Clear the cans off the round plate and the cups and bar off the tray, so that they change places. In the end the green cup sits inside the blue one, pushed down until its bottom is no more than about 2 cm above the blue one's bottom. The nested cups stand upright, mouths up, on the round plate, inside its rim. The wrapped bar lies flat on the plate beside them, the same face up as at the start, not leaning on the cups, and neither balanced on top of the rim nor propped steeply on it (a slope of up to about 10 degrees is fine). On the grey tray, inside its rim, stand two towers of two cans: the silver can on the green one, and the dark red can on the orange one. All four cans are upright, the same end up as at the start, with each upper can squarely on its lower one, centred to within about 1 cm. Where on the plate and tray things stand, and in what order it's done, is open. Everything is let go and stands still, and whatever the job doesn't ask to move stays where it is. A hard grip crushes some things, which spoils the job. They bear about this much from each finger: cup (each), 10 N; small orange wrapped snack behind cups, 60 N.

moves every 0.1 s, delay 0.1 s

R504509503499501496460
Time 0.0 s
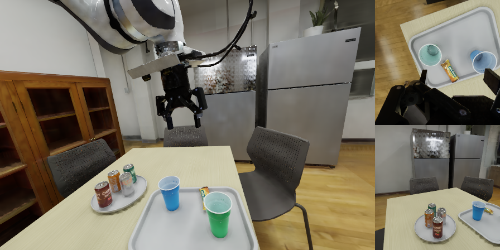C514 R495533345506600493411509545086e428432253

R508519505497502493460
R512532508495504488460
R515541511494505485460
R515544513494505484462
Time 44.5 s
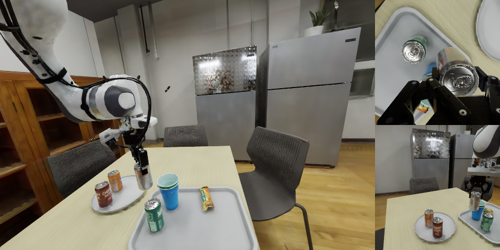C514 R449576370501600501441500581059e429438279

R498485483
R497486484
R497486484
R498487487
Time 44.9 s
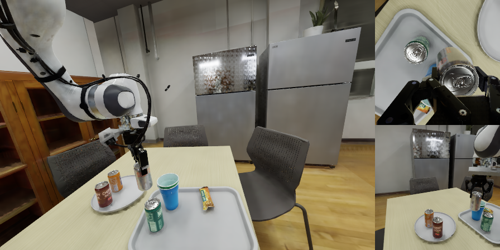C514 R448575368500600500441500581059e429437277

R499488492
R500491496
R500495499
hold
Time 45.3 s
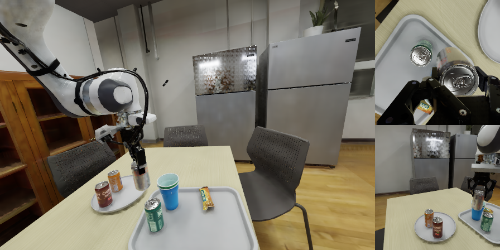C514 R448572365500600500442499581059e428435273

R501503502
R501504503
R501503503
R501503503
R501503503
R501503503
R501503504
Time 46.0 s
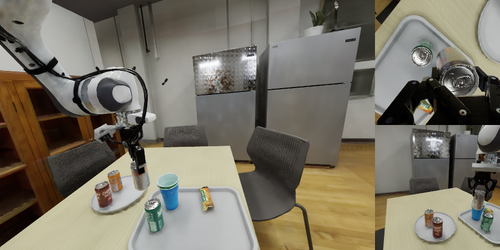C514 R448572365499600500442500581059e428435273

R501501504
R501500505
R501499505
R501499504
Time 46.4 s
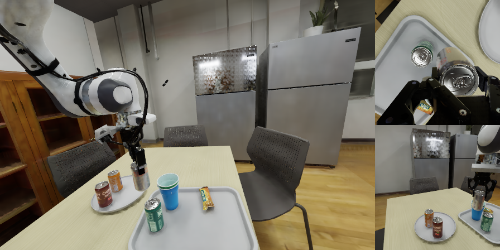C514 R448572365499600500442500581059e428435273

R500500502
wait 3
R504492494
R509485488
R517488476
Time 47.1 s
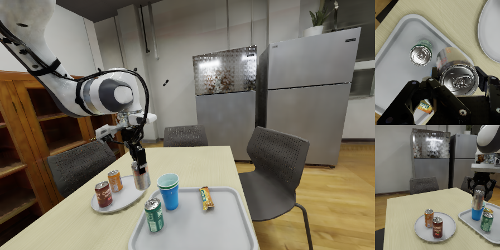C514 R449572366500600500442500581059e428435273

R522491466
R522496459
R517499460
R510504468
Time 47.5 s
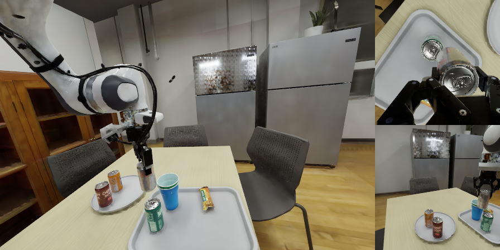C514 R457571359499600500442500582059e429435270

R504508476501499500490
R501511483
R500511486
R500509489
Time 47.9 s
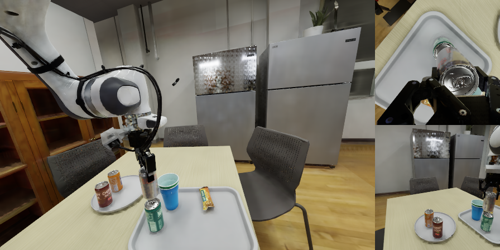C514 R459574354499600499442500581059e429434268

R500509492
R500509494
R499511495
R499512496
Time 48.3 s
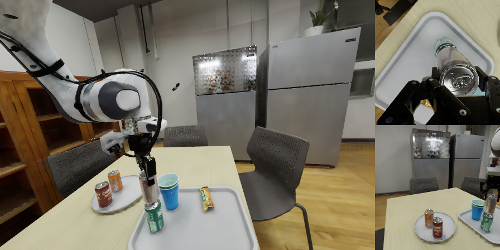C514 R459576353499600500441500581059e430434269

R499511496
R499508496
R499505496
R499502496
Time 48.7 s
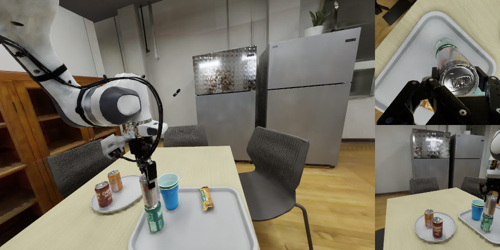C514 R459579353499600500441500581059e430435271

R499501496
R499500496
R499500496
R499499497
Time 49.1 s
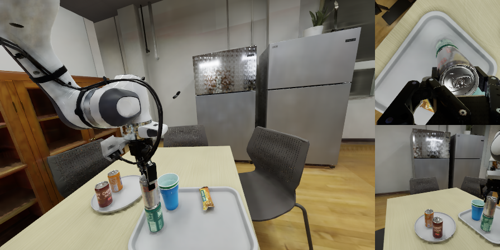C514 R459580352499600500441499581059e430435271

R499498498
R499497499
R499497499
R499497500
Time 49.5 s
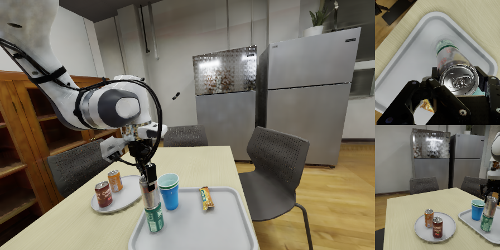C514 R459580352499600500442499581059e430435271

R500498500
hold
hold
hold
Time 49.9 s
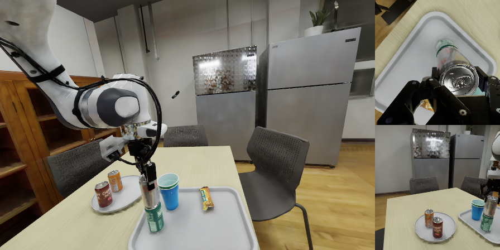C514 R459579352499600501442499581059e430435270

hold
R500500500500500500517
R500500500500500500517
R500500500500500500517
R500501499500500500511
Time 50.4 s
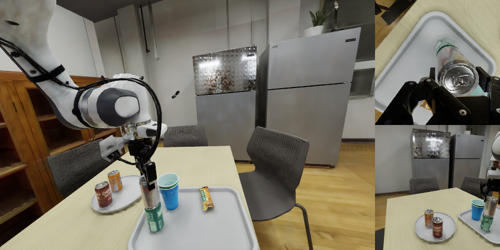C514 R459579352500600501442499581073e430435270

R499502499
R499503498
R499502499
R500502499
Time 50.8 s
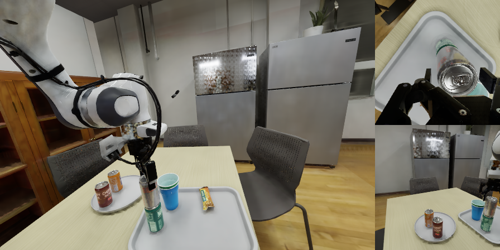C514 R459579352500600501442499581076e430435269

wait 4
R500490501
R500478501
R502465513497498498460
R503454524494496496460
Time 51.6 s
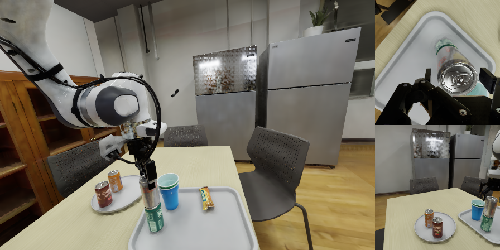C514 R459576352499600501441499581073e430434268

R505459538492494495460
R505469547491495494463
R506482551491496493473
R505495540492498494483
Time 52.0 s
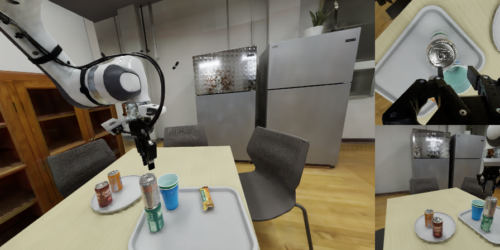C514 R460564362503600497436504577033e429434269

R507508541490497493493
R508517543489496491500
R509520549488495490500
R506517540490497492500
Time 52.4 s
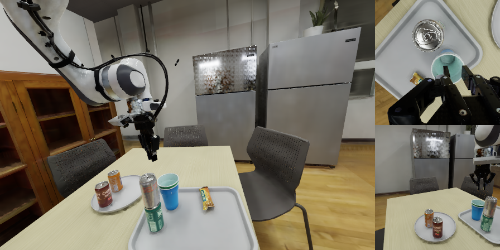C514 R461565371508599492433511573025e430437277

R505525534492499494500
R506529525495501495500
R506530520496501496500
R506528518497501496500
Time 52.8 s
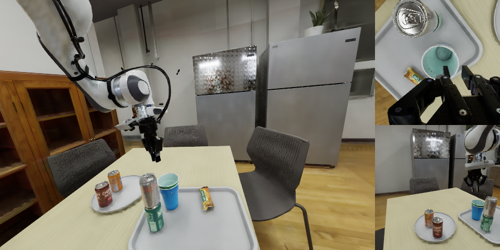C514 R461573379511598486431518570025e432443290

R505523518498501496500
R504520517500501496500
R504517515500501496500
R503515513500501496500
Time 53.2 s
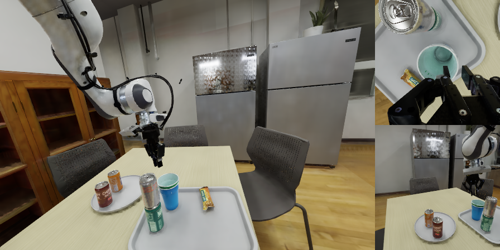C514 R462579381511598484431519570025e433446295

R503514511500501496500
R503513511501501496500
R503513511501501496500
R503512510501501496500
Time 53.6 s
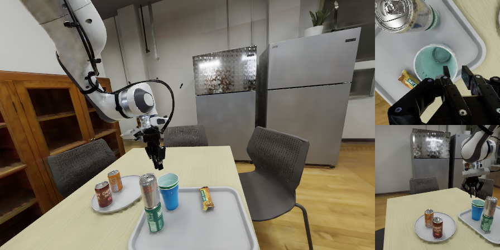C514 R462582381511598484431519570025e434448297

R503509510501501496500
R503507509500501496500
R503505509500501496500
R504503509500501496500
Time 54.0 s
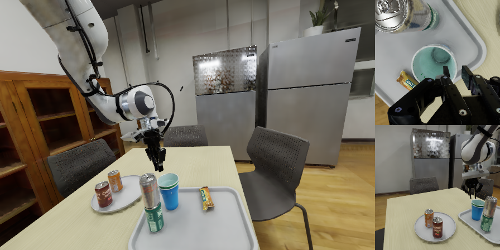C514 R462584382511598484431519570025e434449298

R504503509501501496500
R504503509500501496500
R502503508500501496500
R500503506
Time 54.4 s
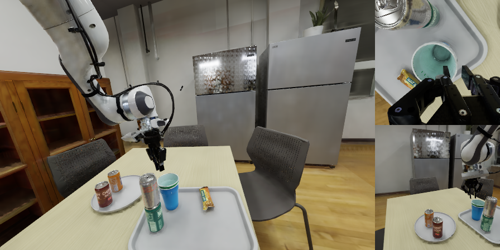C514 R463584383513598485432520570025e434449299

R500502503
hold
hold
R502498498
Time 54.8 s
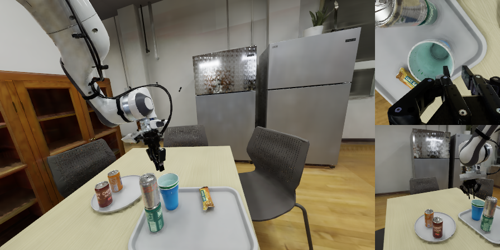C514 R462585384514598485433521571025e434450300

R501498498
R500499498
R499499499
R499499499
R499499499
R499499498
R500499498
R500499498
R500507499
R500515500
R501526499
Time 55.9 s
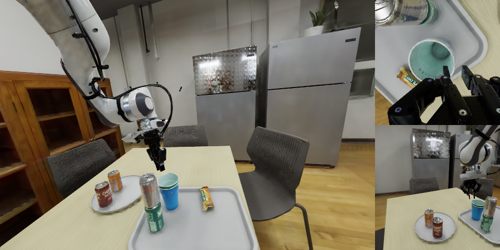C514 R463585384515598484433521571025e434451300

R502535499
R503536500
R503533500
R502524501
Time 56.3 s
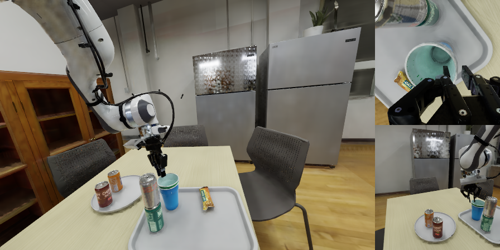C514 R463592383514597483432522570025e434453303

R501516501
R501509502
R500505503
R500504503502501500482
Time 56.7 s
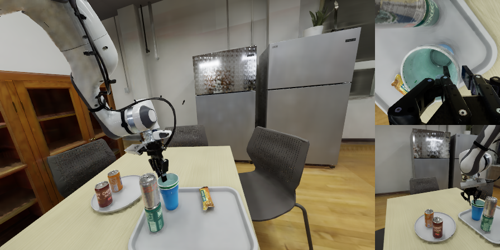C514 R464596382514597483432522570025e435455305

R500504503502501500482
R500504503502501500485
R500504503502501500495
R500504502
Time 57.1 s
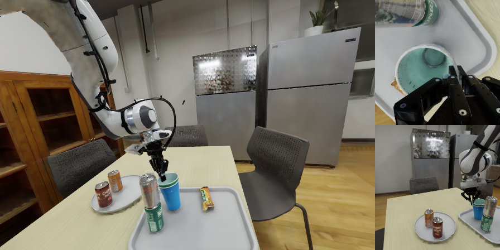C514 R464596383514598484432522570007e435455305

R500504501
R500503500
hold
hold
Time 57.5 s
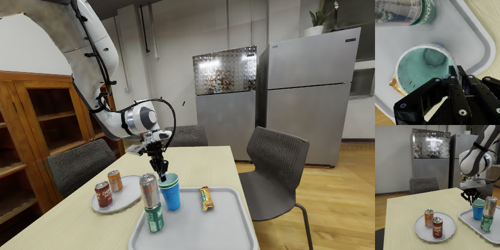C514 R464597383514598484433521571007e435456306

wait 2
R503500496
R506500493
R508499490
R510498487
R510495485
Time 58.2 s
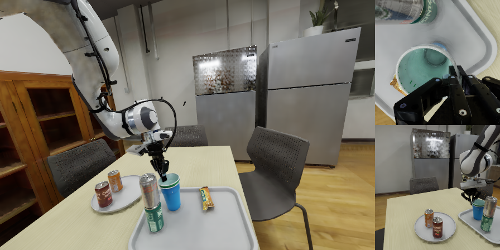C514 R465597383515598485433521571007e435455306

R510493483
R508488484
R507483485
R504477489
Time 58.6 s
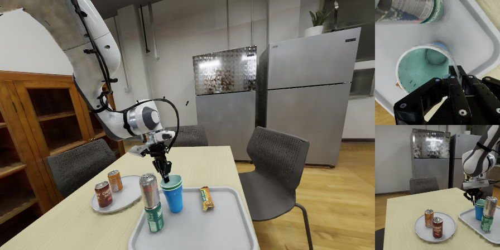C514 R468597380515598484434522572007e436454304

R501471493
R499468494
R498467493499497501500
R498474491498498502500
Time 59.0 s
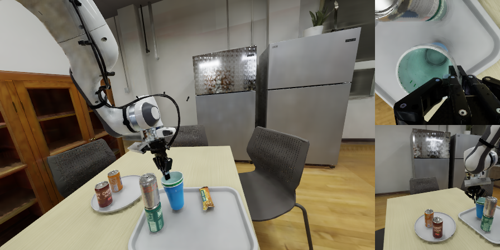C514 R469591380515598486434520573007e436452301

R497480490498498502500
R497486490497498502500
R496489490497498502500
R497490491497498502500
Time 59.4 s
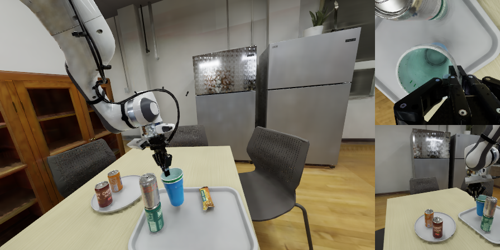C514 R469589380516598487434520572007e436450299

R497490491497498502500
R497491493498499502500
R497493496
R496496498
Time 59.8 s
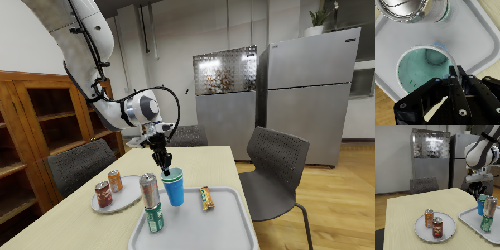C514 R470587378515598485433522571007e435449298

R496499499
R497501500
R498502501
R500502501
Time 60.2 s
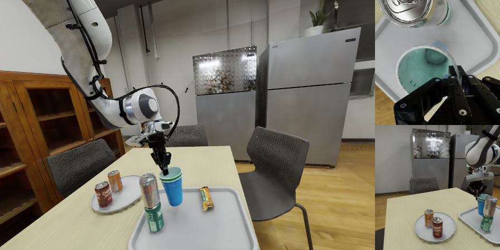C514 R468586377514598485433521571007e435448297

R501502502
R501502502
R501502502
R500502502
R500502502
R500502502
R501502502
R497493506
R493485511
R484486522501503500500
R476488530501504500500
R472492534500506500500
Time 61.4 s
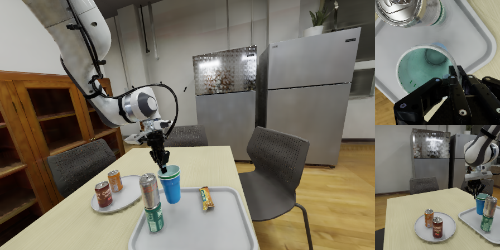C514 R466584381513598486433519571007e435449298

R467498536500507499500
R465504537500508499500
R465507538500508499500
R476507528499506499500
